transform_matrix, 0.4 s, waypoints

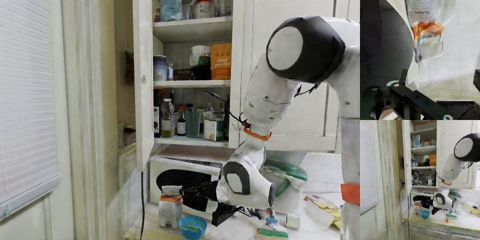R 584 -18 195, 93 26 -26, -25 96 8, 88. Camera -64 418 568, 85 -52 -11, -52 -85 1
matrix: -0.276 -0.253 0.928 0.584 0.008 0.964 0.265 -0.018 -0.961 0.081 -0.264 0.195; gripper: 0.088

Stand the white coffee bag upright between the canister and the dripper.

matrix: -0.275 -0.242 0.931 0.613 0.012 0.967 0.255 -0.011 -0.961 0.081 -0.263 0.181
